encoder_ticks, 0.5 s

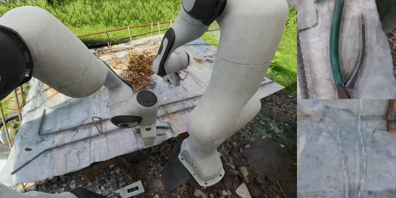R joints 5 14 -14 -148 -5 159 -49, 427 -391 83, -5 -8 -100, 100 -1 -5, 16. L joints -41 19 -22 -143 43 162 48, 180 -122 78, 13 -4 -99, -96 26 -13, 41. Camera -123 0 708, 58 -25 -77, -39 -92 1
2106,2203,1887,365,1995,3857,1489,16,1579,2268,1803,423,2539,3888,2589,41

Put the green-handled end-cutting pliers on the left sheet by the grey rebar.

2053,2267,1939,375,2083,3908,1410,16,1541,2328,1866,448,2634,3922,2518,41
